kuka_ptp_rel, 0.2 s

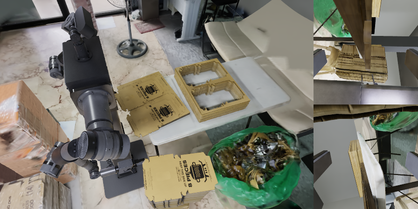R joints 54 -111 -66 -56 144 68 -74, 142 -270 10, 99 3 -16, -16 15 -98, 80. L joints -37 -81 84 -79 -139 73 65, 83 319 26, 74 -67 -6, 4 -4 100, 79. Camera 88 -731 1238, 19 57 -80, 95 -32 0

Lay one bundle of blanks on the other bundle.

L: PTP_REL {A1 -1.27, A2 -0.61, A3 1.20, A4 2.66, A5 -1.77, A6 1.61, A7 2.70}
L: GRIP(79.7)
